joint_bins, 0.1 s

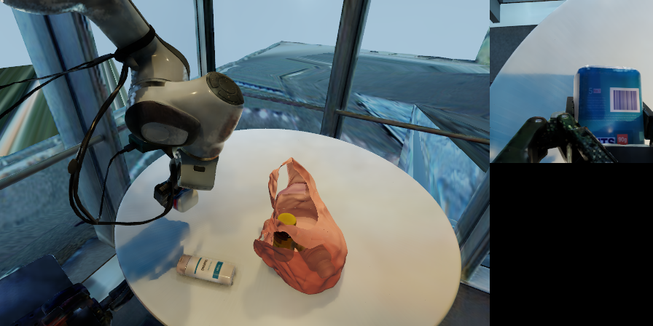R joints 2 9 -2 -140 44 136 47, 454 90 90, -4 49 -87, 99 13 2, 59. Camera 163 -389 525, 64 56 -53, 67 -75 1

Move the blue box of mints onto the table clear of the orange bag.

130 137 132 131 140 136 129 54
